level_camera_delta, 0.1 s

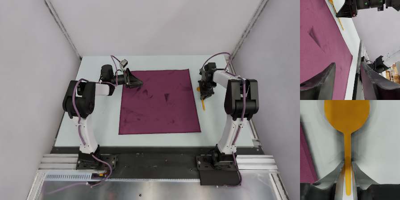R 318 840 517, -1 98 21, 100 1 1, 11. L -71 713 543, 97 8 23, 16 -92 -36, 36. Camera 855, -2 86 51, 100 2 0

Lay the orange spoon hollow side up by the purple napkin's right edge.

R500498497499500500515 L500500500
